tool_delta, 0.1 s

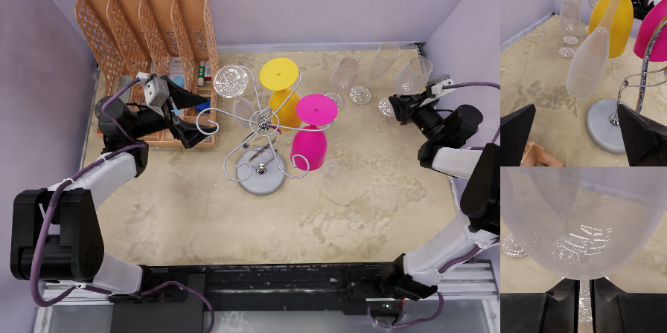R 413 706 437, -40 13 91, 92 -1 40, 9. L -113 591 326, 94 -2 33, 33 -15 -93, 89. Camera 801, -1 95 31, 100 1 0

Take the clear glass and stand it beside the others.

R502532515488506500491 L470499506502502511501
